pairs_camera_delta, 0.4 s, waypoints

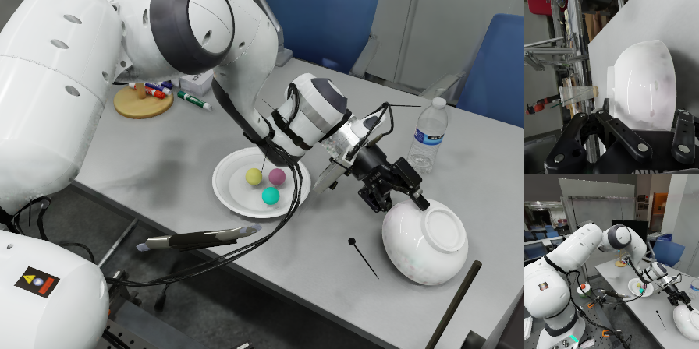R 295 77 912, 64 75 -13, -32 42 85, 75. Camera 730, 0 -72 -70

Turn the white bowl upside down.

position x=-16 y=+9 z=+31 rotation rx=+0.8 ry=-0.5 rz=+0.4 grip=-1
